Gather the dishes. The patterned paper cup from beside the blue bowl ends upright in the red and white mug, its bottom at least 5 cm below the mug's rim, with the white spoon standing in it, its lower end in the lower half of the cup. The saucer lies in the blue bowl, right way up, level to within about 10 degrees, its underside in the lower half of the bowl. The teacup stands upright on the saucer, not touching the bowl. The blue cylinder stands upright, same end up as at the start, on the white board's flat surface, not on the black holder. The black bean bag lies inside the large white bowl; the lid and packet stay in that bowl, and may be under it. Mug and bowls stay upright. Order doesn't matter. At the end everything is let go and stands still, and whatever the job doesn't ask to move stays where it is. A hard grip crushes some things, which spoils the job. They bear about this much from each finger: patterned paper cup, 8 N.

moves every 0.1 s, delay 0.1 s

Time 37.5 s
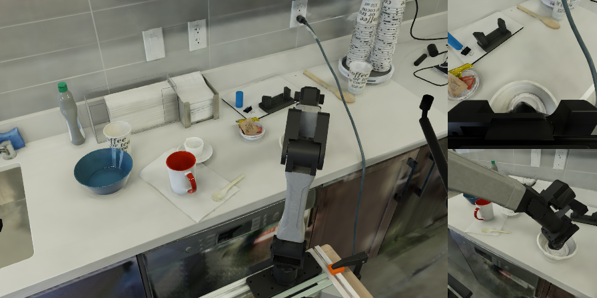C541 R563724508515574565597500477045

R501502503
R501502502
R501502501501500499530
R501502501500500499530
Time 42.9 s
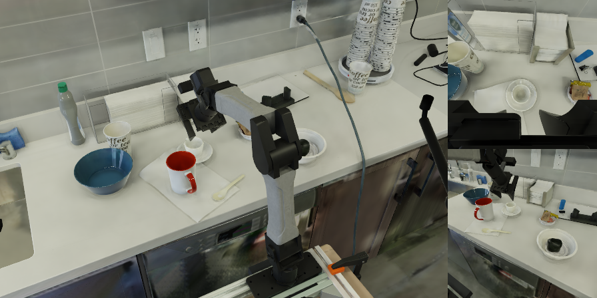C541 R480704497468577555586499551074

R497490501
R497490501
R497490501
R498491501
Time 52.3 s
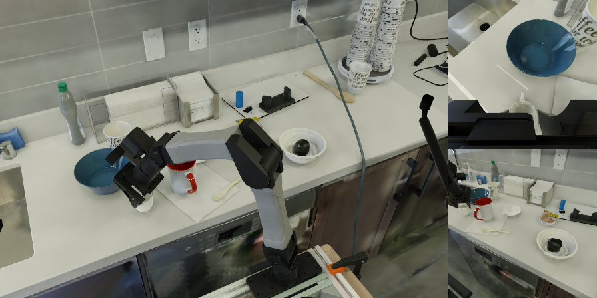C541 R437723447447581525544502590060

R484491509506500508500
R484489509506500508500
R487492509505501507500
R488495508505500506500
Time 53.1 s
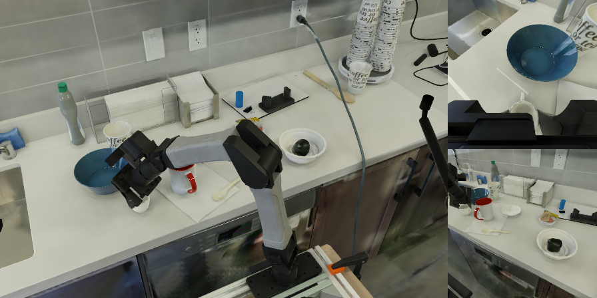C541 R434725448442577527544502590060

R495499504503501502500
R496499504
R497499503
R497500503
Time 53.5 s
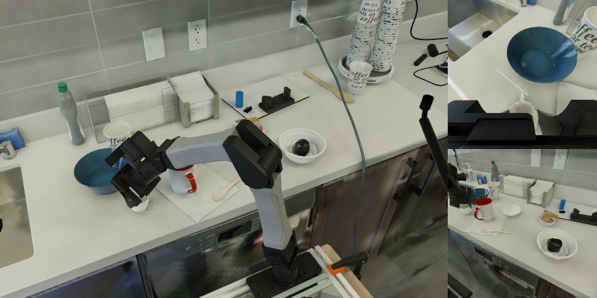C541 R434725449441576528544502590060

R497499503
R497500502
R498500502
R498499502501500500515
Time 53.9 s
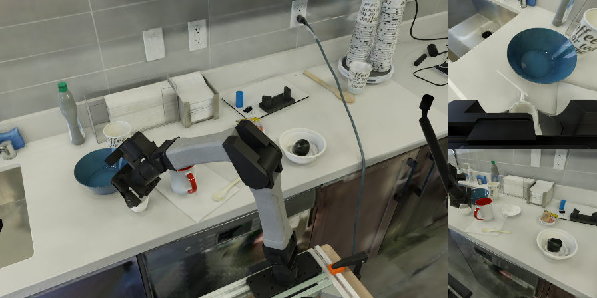C541 R433725449441575529544501590060

R499500502500500500515
R499499501500500500511
R499494501
R499491501
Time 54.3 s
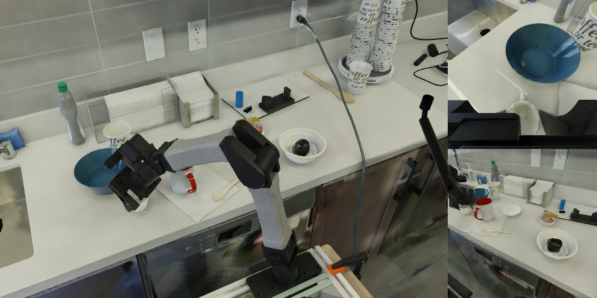C541 R433727449442576528545500590074

R499491501
R499491502
R499491501
R499492501
R498492500
R498492501
R498492501
R498494501
R498495501
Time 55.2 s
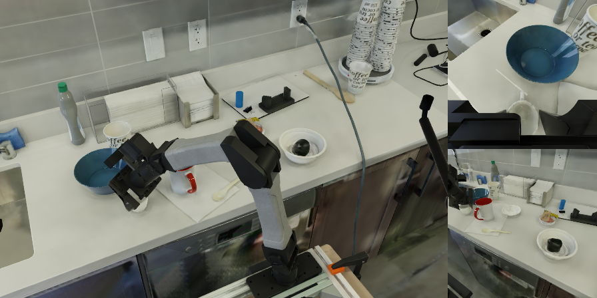C541 R433726449442576529545500590074

R498497501
R499498501
hold
hold
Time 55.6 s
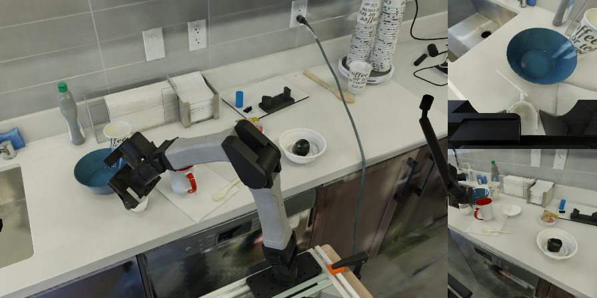C541 R433725449441575529545500590074

hold
R503490498
R507480496
R511465499
R512455502
R506456519500503502500
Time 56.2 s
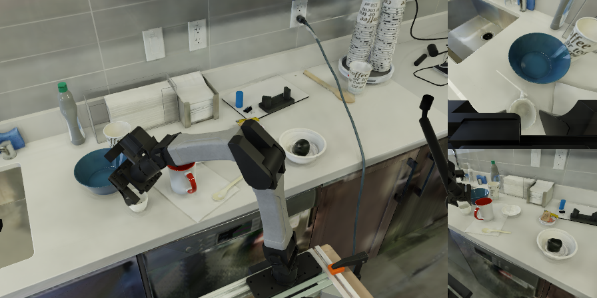C541 R434718449440575529545500590074

R502464536500505501500
R500479544499505500500
R498494542497504497500
R496509535495502495500
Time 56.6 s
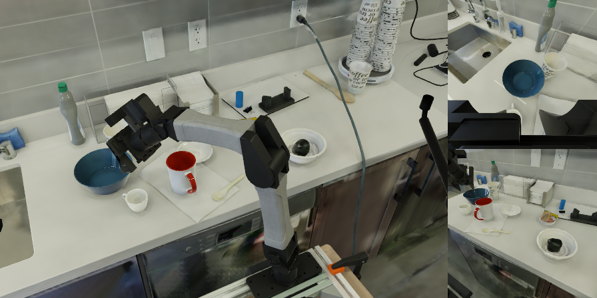C541 R433697461436567538551501586074

R495516533495502496485
R495514534496503499485
R495509538497504502495
R494508542499505505490
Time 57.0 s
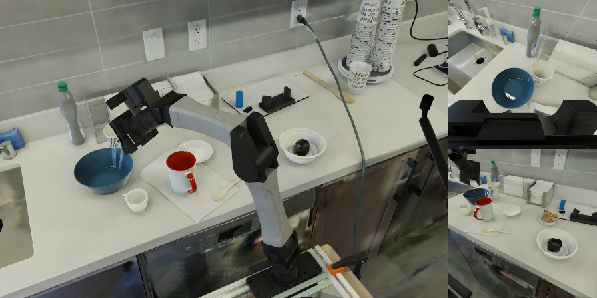C541 R431695473437566541556502583057

R492509544500507508482
R491512543501507509500
R487511545501507510491
R485509543502506510484
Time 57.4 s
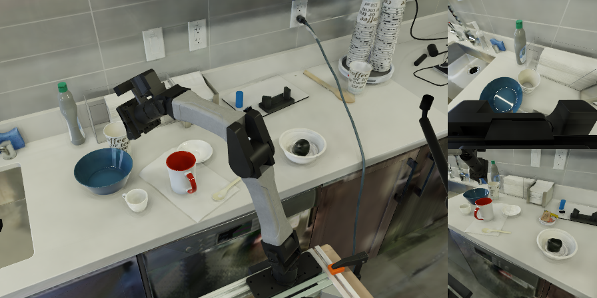C541 R432693487436560548563505578031

R485507540501506510500
R487507533501505508500
R488509526500503506500
R489511522499502505500
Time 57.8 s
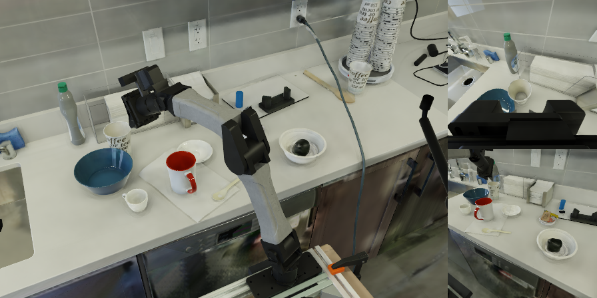C541 R430691497435554553567507574027

R490513519499502504500
R492516518498502503500
R492517516498502503500
R493517516498502502500
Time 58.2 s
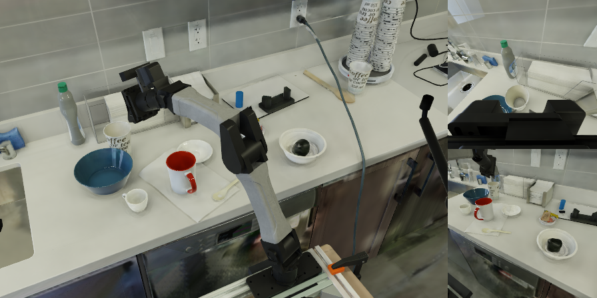C541 R429690501434550556568509573028

R493517516498502502500
R493516517498502502500
R494517514
R495518512
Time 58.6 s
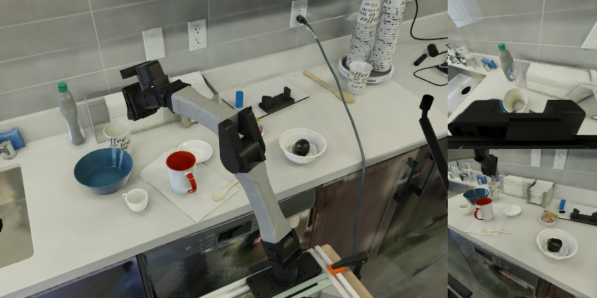C541 R428689504434549557569510572028

R495520509
R495520508
R495520507
R495520507
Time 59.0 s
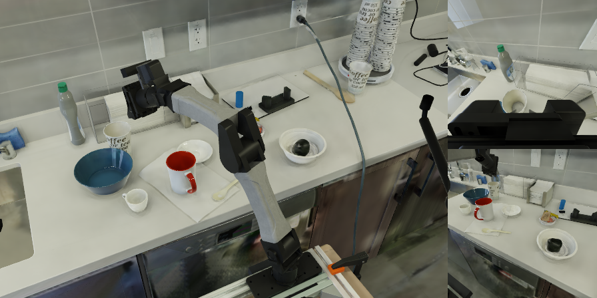C541 R428689505434548558569510571028

R496519506
R497512503
R498504501
R499497500
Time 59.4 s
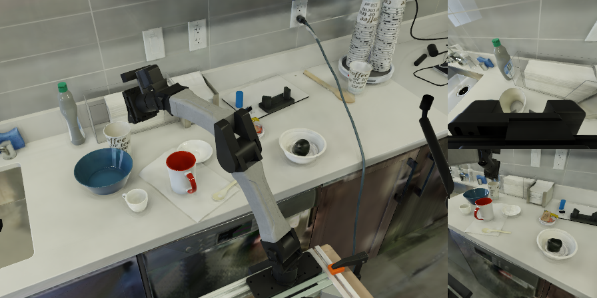C541 R427695506435550556570511571028

R499496500
R500497499
R501498499
R501498499
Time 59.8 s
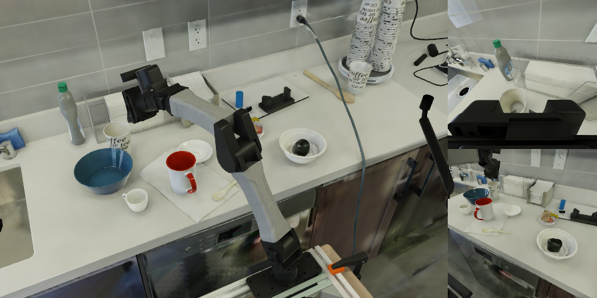C541 R426695506434550556570512571028

R501498499
R501498499
R501498499
hold
R501498499
R501498499
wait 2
R496505504
R491512509
R485519514
R483526517
R484533516
R486532513
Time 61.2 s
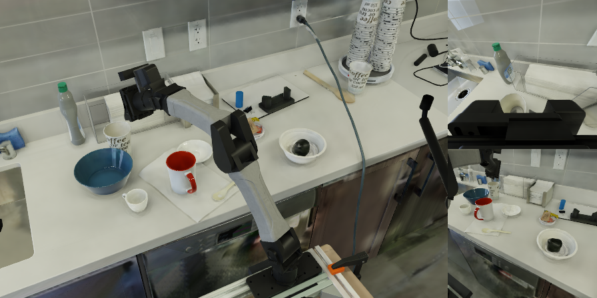C541 R423696510433548557569512571028

R488525511
R489518509
R491515508
R491515507
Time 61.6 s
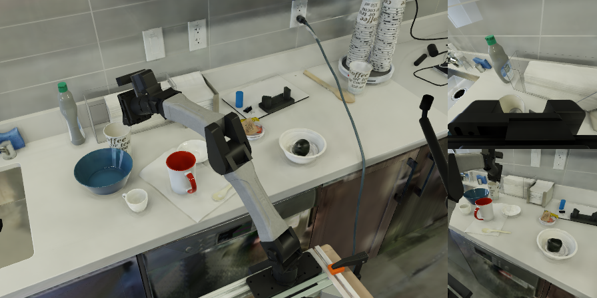C541 R421701513434549557569512571028

R491518507
R492520506
R493520505
R494519504
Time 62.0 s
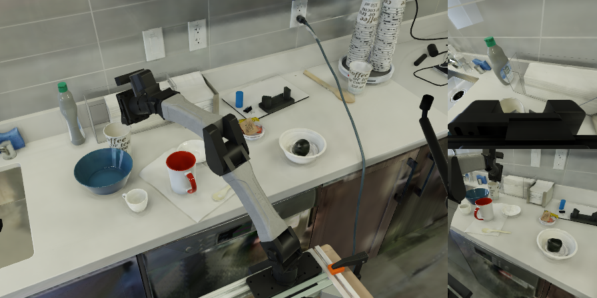C541 R419702514433548557569512571028

R495517503
R496516502
R496515501
R496515501
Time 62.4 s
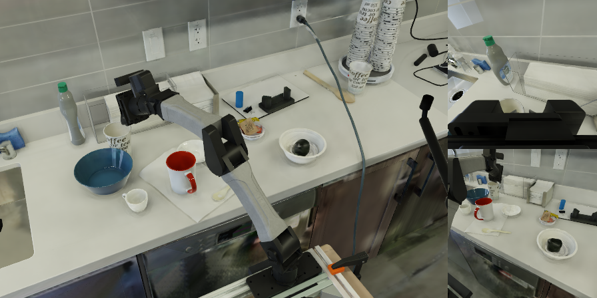C541 R419703515433548557569512571028

R496515501
R496515501
R497514501
R499510501
R500504501
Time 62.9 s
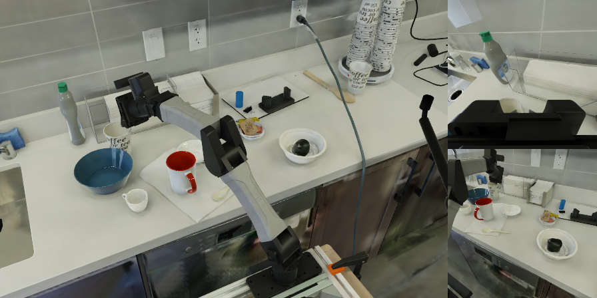C541 R418706515434549556569512571028

R500498500
R500496500
R500496500
R501496501
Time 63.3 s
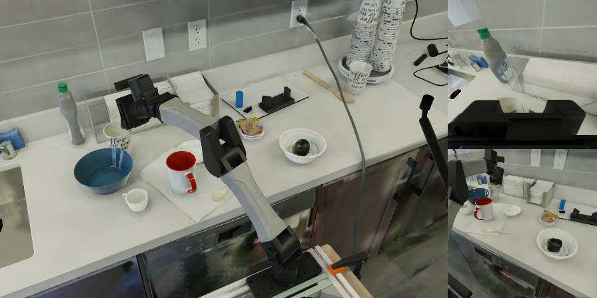C541 R418707515434550556570512571028

R501498500
hold
hold
R500499499501500501479
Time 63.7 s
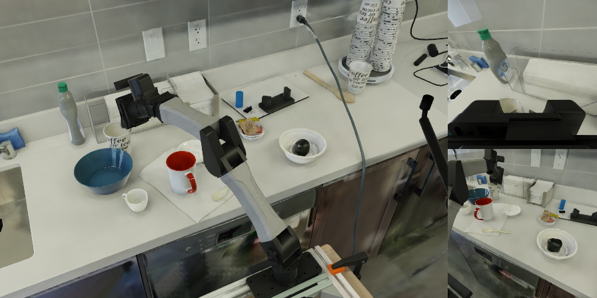C541 R418707515434550556570512571028

R500499499501500501479
R500499499500500501491
R502499498
R502499498
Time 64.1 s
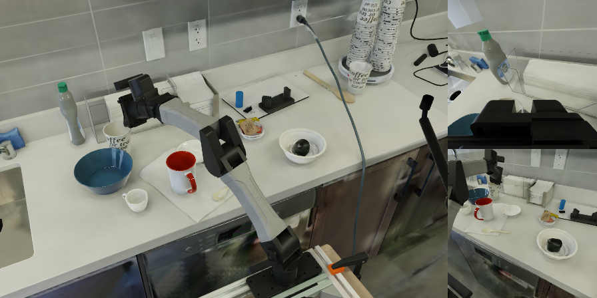C541 R417707516434548557569512571004

R502499498
R502499498
R502499498
R501499498
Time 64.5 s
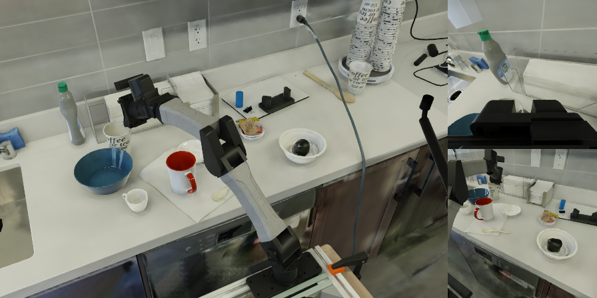C541 R418707516434549557570512571005

hold
hold
R501492500
R501485499
R505477499
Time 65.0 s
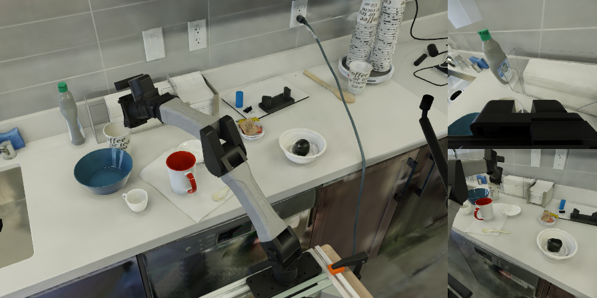C541 R418707515434549556570512571005

R507471500
R512471499
R517472498
R524466497
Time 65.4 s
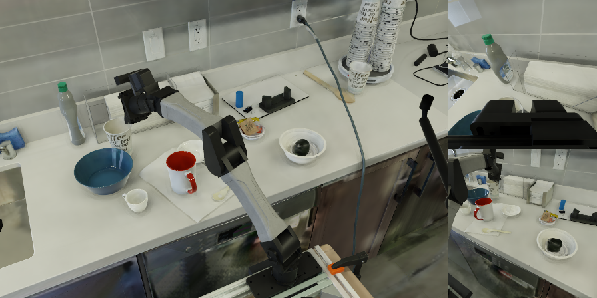C541 R420702514435551556570512570005

R528463496503499502500
R532465491505499503500
R533469488506499504500
R528474489507499505500
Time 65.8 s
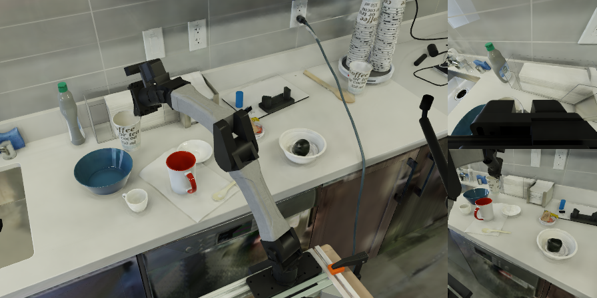C541 R430693511436551557571513569005

R524469492510499507500
R523466493511499508500
R521468493511499507500
R524461490511499507500
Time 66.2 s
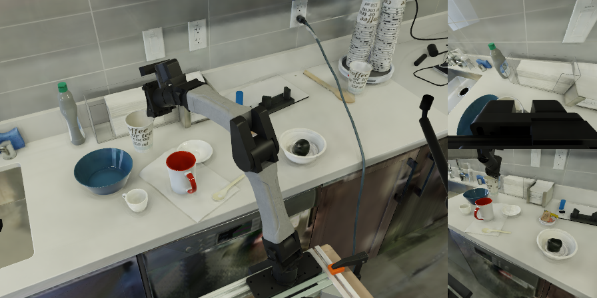C541 R443688504436548559572513568005

R527456485512499508500
R530454479511499507500
R530451476510500507500
R527456476509500506500
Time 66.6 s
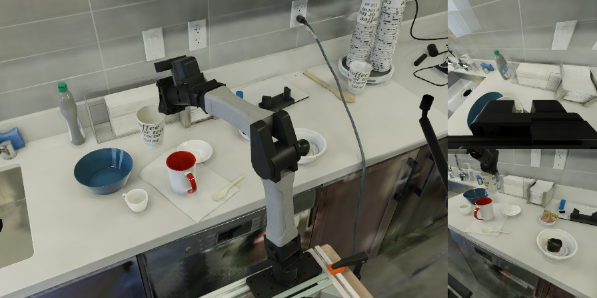C541 R452678497434542563573513567005

R525468475506500503500
R522482479
R522500481498501498500
R521513483495501495500
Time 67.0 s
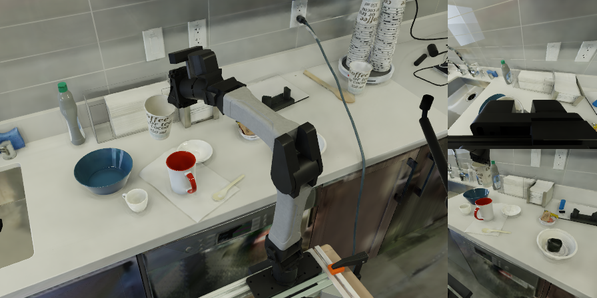C541 R461665488433533567573512567005

R520521484493501494500
R517518487493501494500
R513513492495501495500
R510511494496501496500
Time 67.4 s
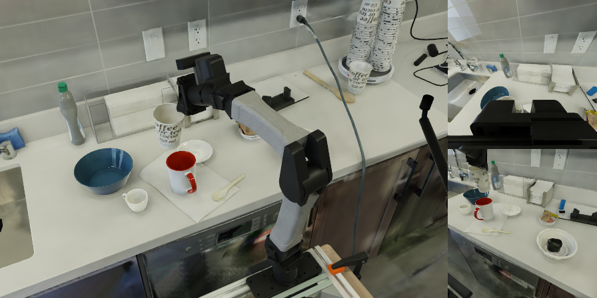C541 R468669481436541565574513565005

R508511496497501497500
R507512497497501497500
R507511499497501497500
R506509500498501497500
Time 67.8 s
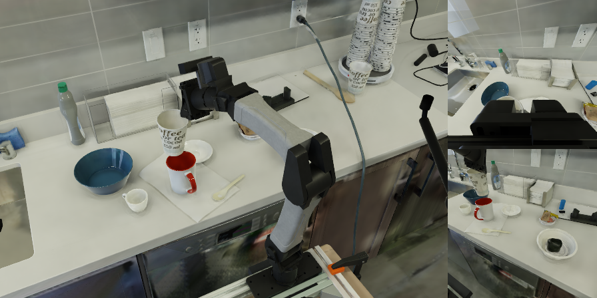C541 R470672479437545563575513565005

R506508500498501497500
R506508500498501497500
R505506501
R503504502
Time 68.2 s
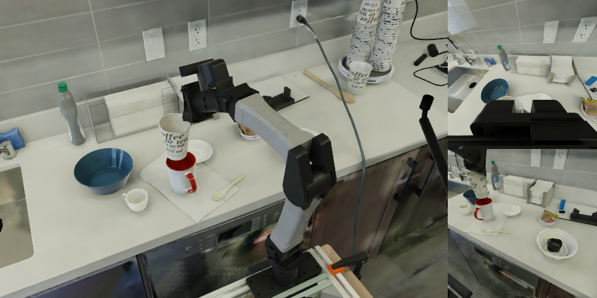C541 R471673477438548562575514564005

R502503503
R501501504
R501501505
R501501505
R500501505
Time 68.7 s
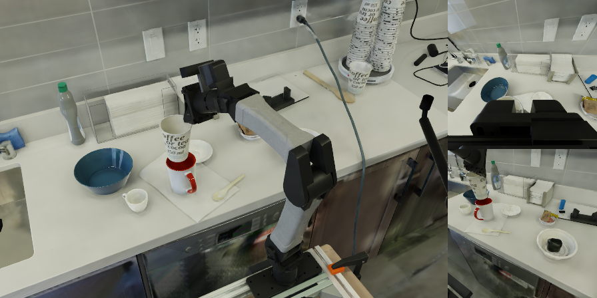C541 R472674477439549562576514564005

R500501504
R499501503
R499501503
R499501503
R499500503
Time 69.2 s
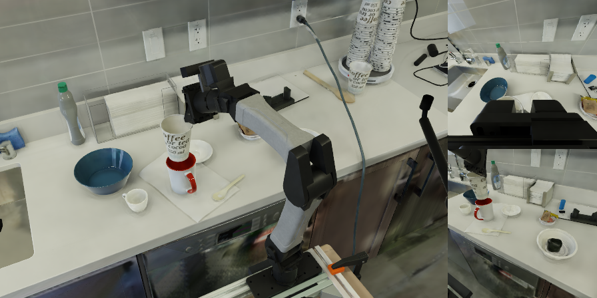C541 R472674477439549563576513564005

R499500503
R498500502
R498500502
R498499502
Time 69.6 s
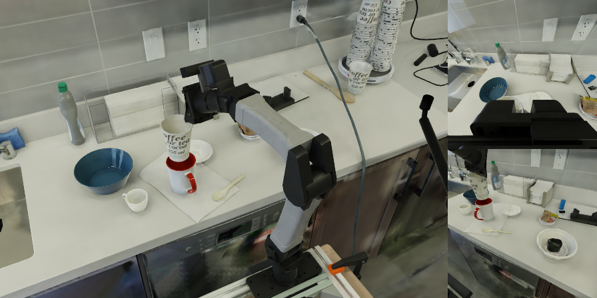C541 R472675478439549563576513564005

R499498501
R499498500
R499498500
R499498500
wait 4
R500509500
R500519500499500500500
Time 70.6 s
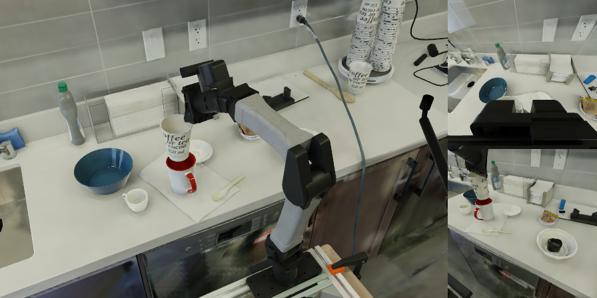C541 R472675478439548563576513564005

R501534499497500499500
R503542498496500498500
R503530498
R503523499
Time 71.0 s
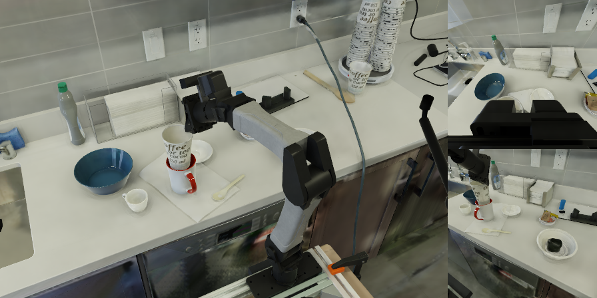C541 R472687478441554560576513563005

R502517501501501502500
R502518501
R503511500
R502507500
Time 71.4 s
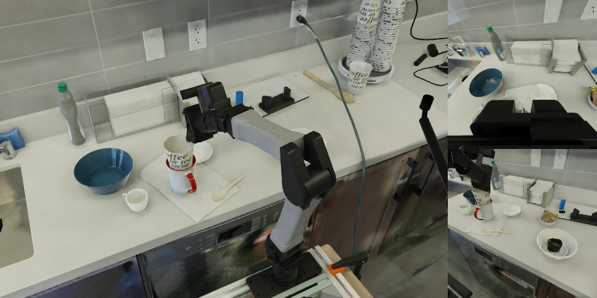C541 R472693478441554560577513563005

R502506500
R502509499
R503510498
R503508498
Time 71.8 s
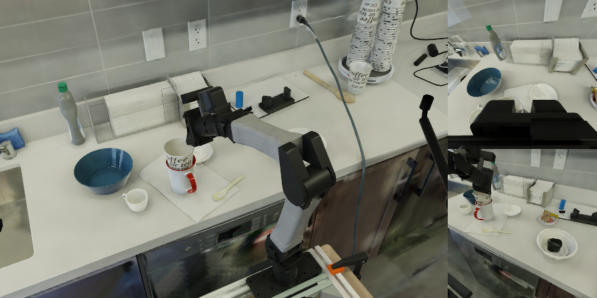C541 R472696479441553561577513563005

R502507499
R503506498
R503505498
R503505498
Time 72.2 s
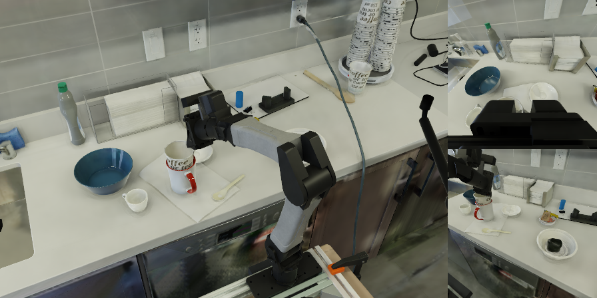C541 R472699479441553561577513563005

R503503498
R503502498
R503500498
R503500498
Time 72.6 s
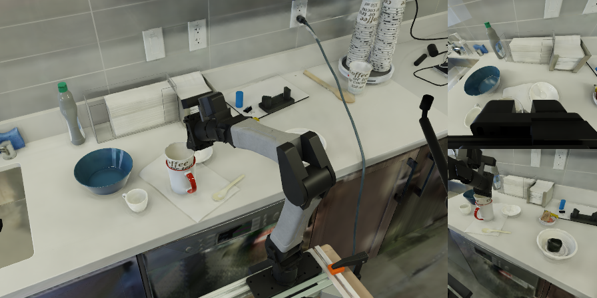C541 R472700479441552561577513563005

R503500498500501500516
R502499499500501500516
R501498499500500500509
hold
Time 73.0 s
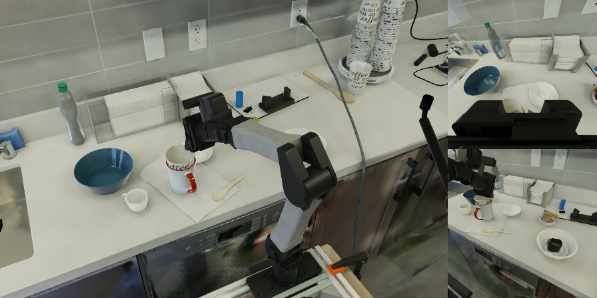C541 R472700478441552562577513563021

hold
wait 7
R503491497
R505480494
R508472495498502502500
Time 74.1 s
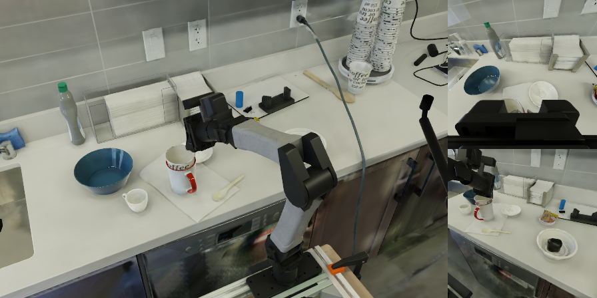C541 R473700478441553561577513563020

R510466498497503504500
R513482504493506508500
R514502506487507510500
R514520507482508512500
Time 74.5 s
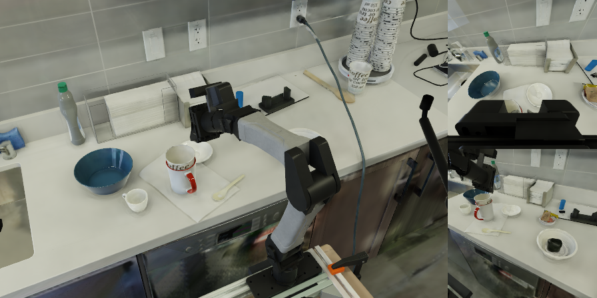C541 R477691479442552564580518558020

R512529508480508513500
R508534507478508514507
R506535507478508515507
R503528507480509516500
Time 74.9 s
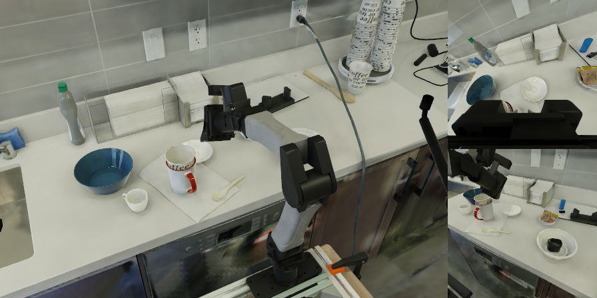C541 R485698482444556561583536543026

R502522507482509517500
R500517506482509517500
R499516506482510517500
R499517505482510517500
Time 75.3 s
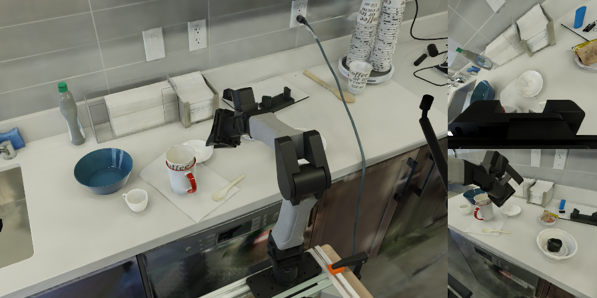C541 R488704484444560557581553524027

R500518504481510517500
R502519505481510517500
R503520506481511517500
R504521507481511517500
